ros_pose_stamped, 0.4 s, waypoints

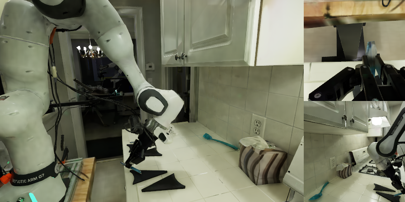R 304 31 75, -61 5 -79, 5 100 3, 17. Camera 282 -526 462, 22 95 -23, 97 -24 -4
pose: {position: {x: 0.3042, y: 0.0307, z: 0.0745}, orientation: {x: -0.017, y: -0.945, z: -0.021, w: 0.325}}
gripper: {position: 0.0172}

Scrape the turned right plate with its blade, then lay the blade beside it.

pose: {position: {x: 0.2825, y: 0.0372, z: 0.0719}, orientation: {x: -0.035, y: -0.939, z: -0.014, w: 0.342}}
gripper: {position: 0.0003}
